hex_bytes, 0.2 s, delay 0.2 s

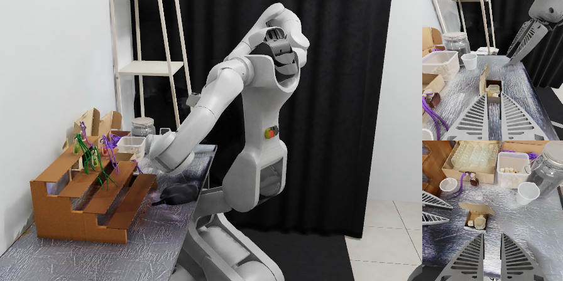R -96 723 1972, -47 88 0, 0 0 100, 35. L -164 754 1843, 6 49 87, 100 -1 -7, 25. Base. Camera 831, 0 34 94, 100 0 0

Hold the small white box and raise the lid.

800800800800800800B307DD7D97E17D582580AC92800800800
